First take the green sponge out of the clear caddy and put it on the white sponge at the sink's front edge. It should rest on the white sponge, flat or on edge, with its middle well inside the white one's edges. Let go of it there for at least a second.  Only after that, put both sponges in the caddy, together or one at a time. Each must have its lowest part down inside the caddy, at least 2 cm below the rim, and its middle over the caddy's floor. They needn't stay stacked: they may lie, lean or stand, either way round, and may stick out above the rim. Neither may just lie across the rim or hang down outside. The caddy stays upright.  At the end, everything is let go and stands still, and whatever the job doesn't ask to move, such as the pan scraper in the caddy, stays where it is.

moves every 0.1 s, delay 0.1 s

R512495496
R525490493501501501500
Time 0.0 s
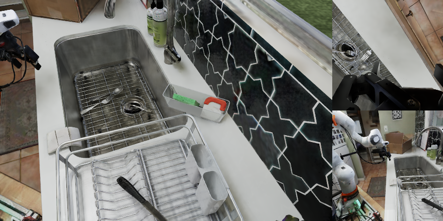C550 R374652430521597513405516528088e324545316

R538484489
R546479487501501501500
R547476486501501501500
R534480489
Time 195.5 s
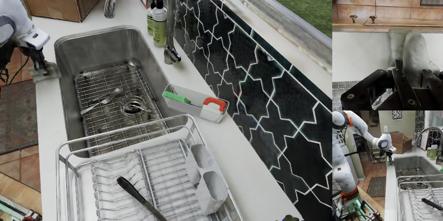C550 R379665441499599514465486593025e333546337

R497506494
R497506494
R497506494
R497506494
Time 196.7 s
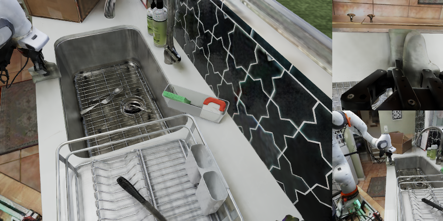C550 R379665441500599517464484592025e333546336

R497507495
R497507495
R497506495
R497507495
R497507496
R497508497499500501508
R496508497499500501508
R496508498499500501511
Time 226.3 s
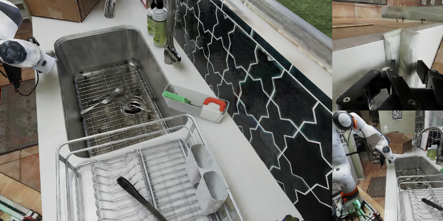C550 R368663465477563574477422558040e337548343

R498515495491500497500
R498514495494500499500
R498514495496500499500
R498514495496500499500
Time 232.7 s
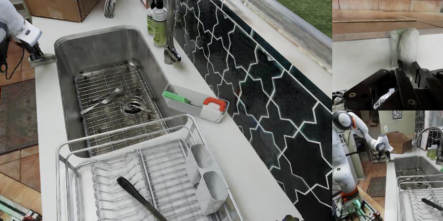C550 R368663463499593538467464587019e335548343

R498503510
R498503509
R498503509
R499503509
R499503508
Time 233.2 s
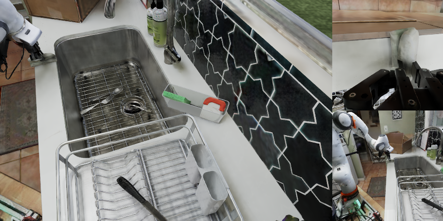C550 R368663463499593538467464587019e335548343

R500503506
R501503503
R501502501
R501502499
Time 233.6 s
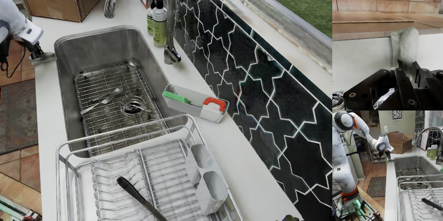C550 R368663466497592538467463587019e336548344

R501501498
R501501498
hold
R500501499
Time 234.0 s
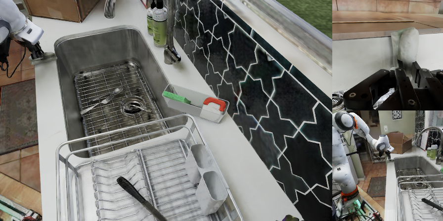C550 R368663466497592538467463587019e337548345

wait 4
R499500500500500500510
R498499501500500500510
R498501502498500499512
R498502503496500498500
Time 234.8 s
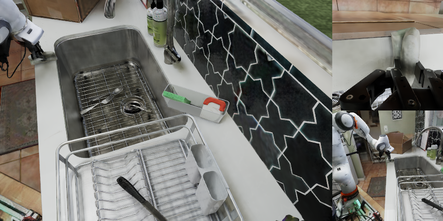C550 R368664466498593538466464587029e337548345

R497503505495501498500
R496504507494501499500
R496505508496501500500
R496506508497501501500
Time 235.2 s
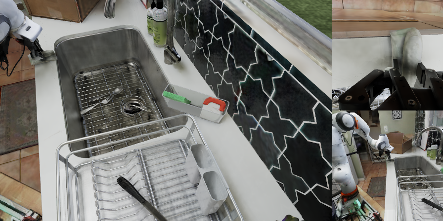C550 R367664467501594534465469588033e337549346

R497506505498501501492
R498506503499501501492
R499505500499501501489
R500506496
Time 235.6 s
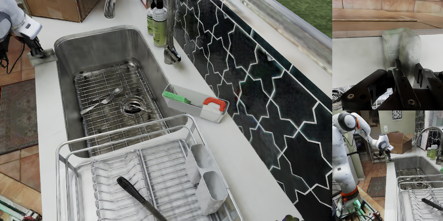C550 R367664469501594533465469588025e338549347

R500506496
R500506495
R500506495
R500506495
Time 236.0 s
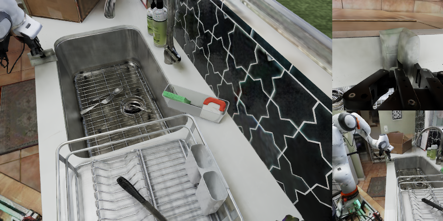C550 R366664469501594533465469588020e339549348

R500506495
R500506495
R500506495
R500506495
R500506495
R500506495
R500506495
R500506495
R501506495
R501503496495501499500
R501500498491501498500
R502499498486501496500
R502498498483502495500
R502497500482502494500
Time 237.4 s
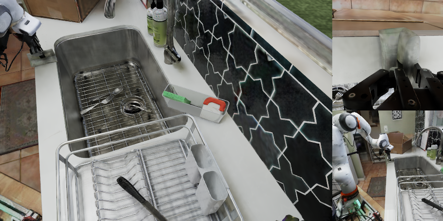C550 R367664468504597524463479591020e339550349

R501497502482502494500
R500497504486502496500
R500497507490502497500
R500497507495501499500
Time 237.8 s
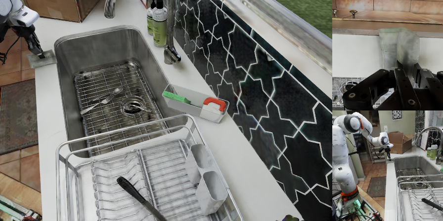C550 R367664466510599507463498593020e341552353

R500496507
R500496506
R500496505
R499496505
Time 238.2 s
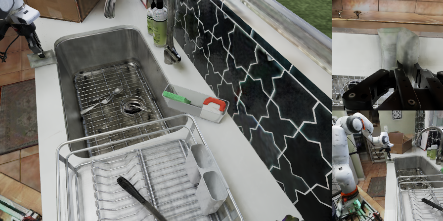C550 R367664467511599503463501593020e342553356

R499496505
R499496504
R499497502
R499497501
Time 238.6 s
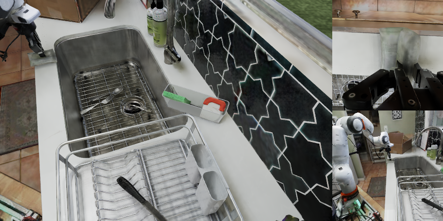C550 R367663468511599503464501593020e343553356

R499498500
R499498499
R499498499
hold
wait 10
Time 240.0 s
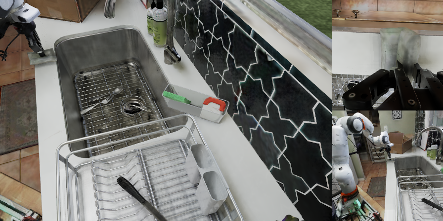C550 R367663468511599503464501593020e342553356

hold
hold
hold
hold
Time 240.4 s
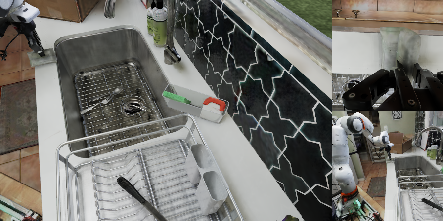C550 R367663468511599503464501593020e342553356

hold
R500501498501500500504
R501502497
R502502495502500501513
R503502493503500501509
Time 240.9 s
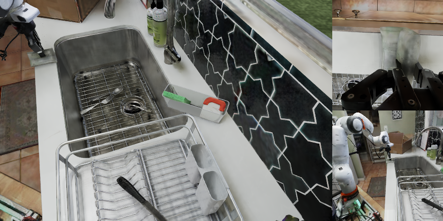C550 R367663468511599503464501593025e342553356

R504501492504500502509
R505501492505500502500
R506500492505499501500
R506500493504498501500
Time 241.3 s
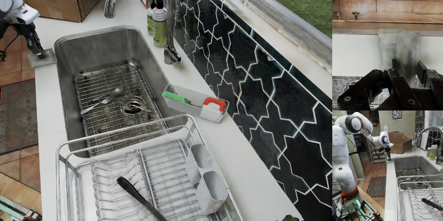C550 R367663466510599505465499594036e342552354

R504500495503498501500
R504501497502498501500
R503501499502498500500
R503502499502498500500
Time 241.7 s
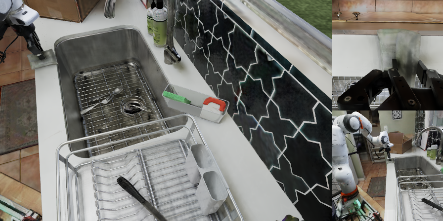C550 R368662465510599506466498594036e341551352

R503502500502498500500
R503502499
R502501499
R501500500
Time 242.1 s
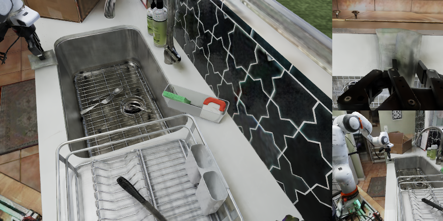C550 R368663465510599507465497594036e341551352

hold
hold
hold
hold
hold
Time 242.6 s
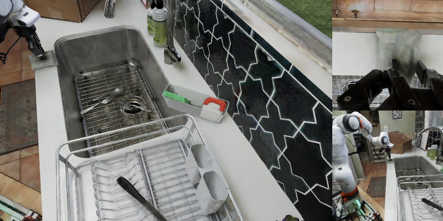C550 R369663465510599508464496593036e341551352

hold
hold
hold
hold
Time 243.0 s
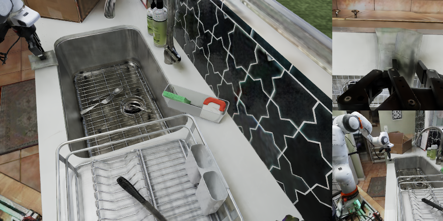C550 R369663465510599508464496593036e341551352

hold
hold
hold
hold
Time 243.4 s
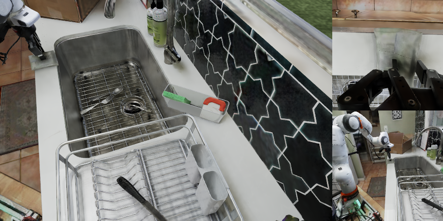C550 R369663465510599508464496593036e341551352

hold
hold
hold
hold
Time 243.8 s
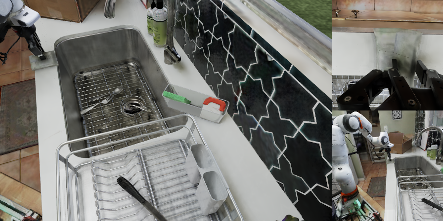C550 R369663465510599508464496593036e341551352

hold
hold
hold
hold
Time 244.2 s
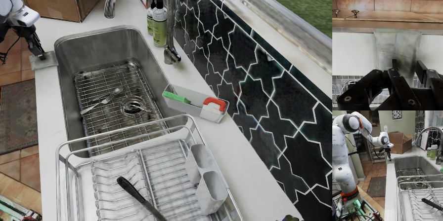C550 R369663465510599508464496593036e341551352

hold
R500502500496500499513
R500504499492500497513
R501506499488500496524
R503507502486500494515
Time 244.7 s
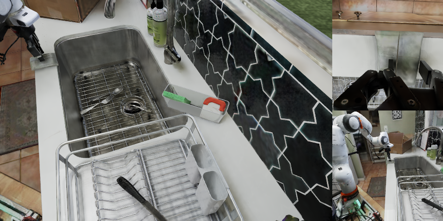C550 R368663463510599504463500593048e341551352

R505506505489501495513
R507505507493501496505
R508504507496502497500
R509502505498502497500
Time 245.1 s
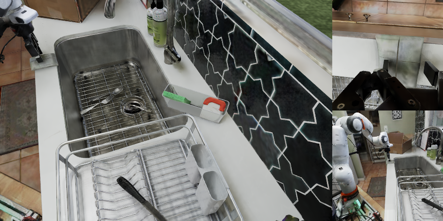C550 R366665463512599495463509592062e342553356

R509501504498501497500
R508500503498501497500
R506500503
R504501502
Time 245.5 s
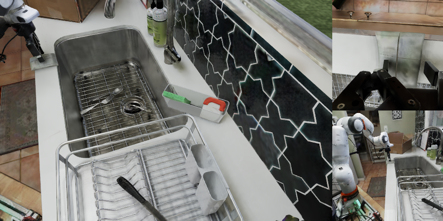C550 R368665464514599494463511592062e343554357

R502501502
hold
hold
hold
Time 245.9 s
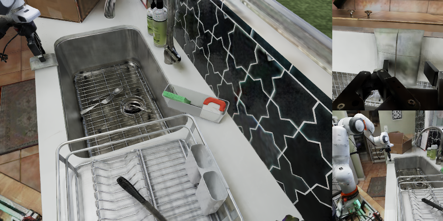C550 R369665464515599493464512593062e343555358

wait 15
R500490499505506498500
R500481499509512497500
R498478498513517496500
R496480495516519495500
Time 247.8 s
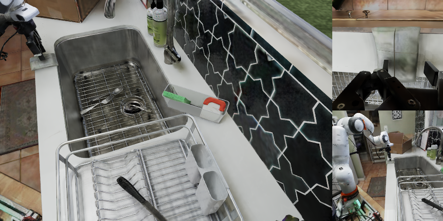C550 R369662465516599496470509595062e342554357

R493487492517521495494
R492493490517521495494
R492498489517521495493
R492500490517521494500
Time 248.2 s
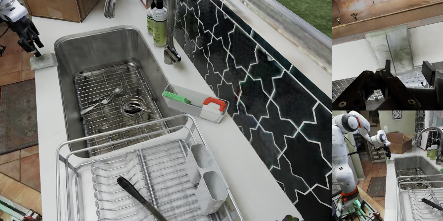C550 R368657465521597507491495599056e338550350

R492502490517521494500
R491502490517520495500
R491502490517520495500
R491501490517520495500
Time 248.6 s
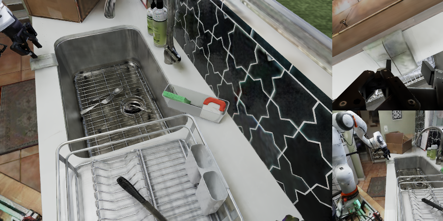C550 R366657464530594516511479597054e334548345

R491501491517521496500
R489501492517520496500
R488501492517520496495
R487501493518520496495
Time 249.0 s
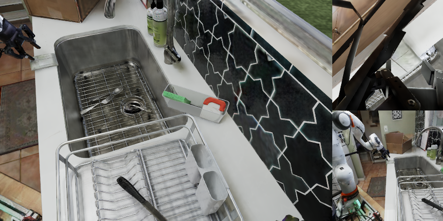C550 R364658462540589523530464588053e331547341

R487502493518520496495
R487503493518520497500
R487503492513517500500
R492503494512514498500
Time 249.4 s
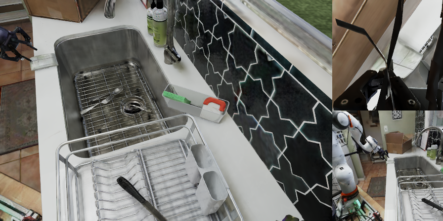C550 R361658460549583528545449573048e329547340

R495503494513515495500e398518502
R496506493515518494500e369532504
R495514489517522492500e347548507
R498526484516525490500e338564511
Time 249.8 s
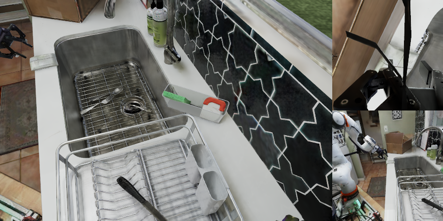C550 R357653462550581532554442562048e319548338

R505536480514526487500e343575515
R515536480511523484500e363578515
R523523487510518482500
R521507496510513483500
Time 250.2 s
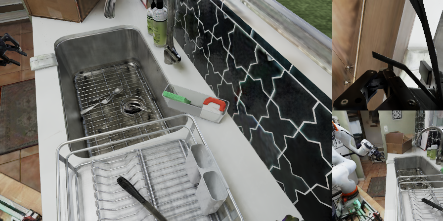C550 R352662456558577527565436541048e288558339

R511502503511511488500e435563504
R503503507511510493500e449556503
R502503508508506495500
R502502508505503496500
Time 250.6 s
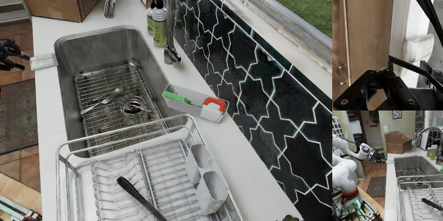C550 R355664454569568525562427527048e269574339

R502502508502501498500
R500503508
R499505508
R498505508
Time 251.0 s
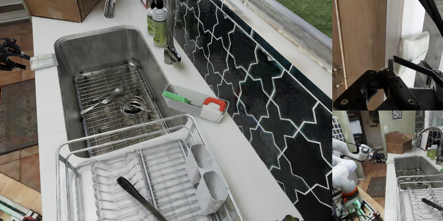C550 R356663454572564525560423523048e265580339

R497504508
R497503507
R497501505
R498500503
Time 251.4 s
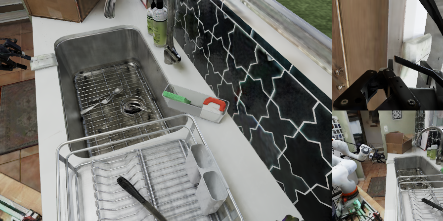C550 R356664455571565525561424523048e265580340

hold
hold
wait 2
R504503500503499492500
R507506501506499485500
